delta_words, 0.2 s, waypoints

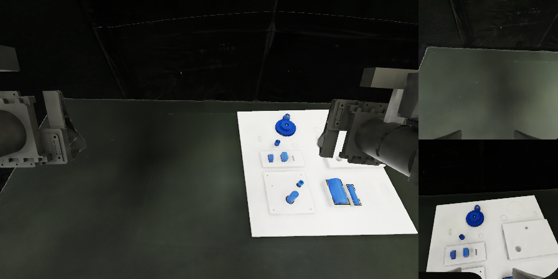R 257 363 228, 8 64 77, 99 1 -11, 72. L -264 305 194, 0 67 75, 100 -1 1, 73. Camera 539, -1 83 56, 100 2 0

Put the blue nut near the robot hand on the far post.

R right 5 up 11 near 35 ccw 1 tipright 1 open 2 L right 0
